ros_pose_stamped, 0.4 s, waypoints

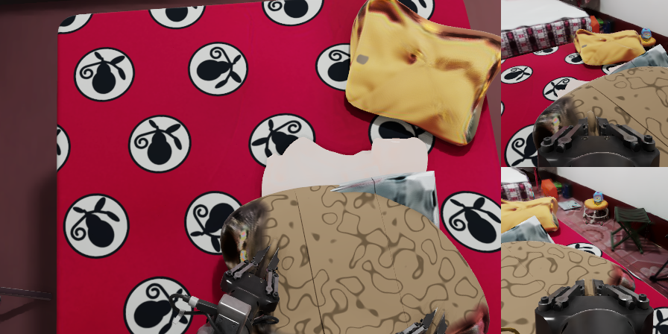R 279 -356 129, 65 -52 -56, -62 -78 1, 11. L 405 -107 125, 72 -43 -55, -51 -86 0, 12. Camera 101 -44 1356, 34 -3 -94, -9 -100 0
right_pose: {position: {x: 0.2787, y: -0.3558, z: 0.1293}, orientation: {x: 0.834, y: -0.289, z: 0.442, w: 0.159}}
right_gripper: {position: 0.0114}
left_pose: {position: {x: 0.4052, y: -0.1069, z: 0.1254}, orientation: {x: 0.849, y: -0.234, z: 0.458, w: 0.125}}
left_gripper: {position: 0.0123}

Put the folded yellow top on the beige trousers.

right_pose: {position: {x: 0.2790, y: -0.3556, z: 0.1324}, orientation: {x: 0.835, y: -0.289, z: 0.441, w: 0.158}}
right_gripper: {position: 0.0263}
left_pose: {position: {x: 0.4067, y: -0.1071, z: 0.1294}, orientation: {x: 0.849, y: -0.234, z: 0.457, w: 0.126}}
left_gripper: {position: 0.0267}
